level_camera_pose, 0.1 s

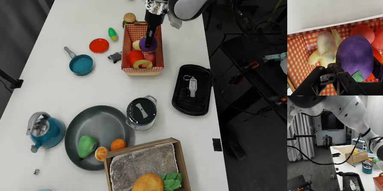R 22 565 558, -15 99 -1, -17 -4 -98, 51. Camera 677, 0 89 45, 100 0 0
R506641390485599499483496402051

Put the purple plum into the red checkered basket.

R505644390482598498481495402011
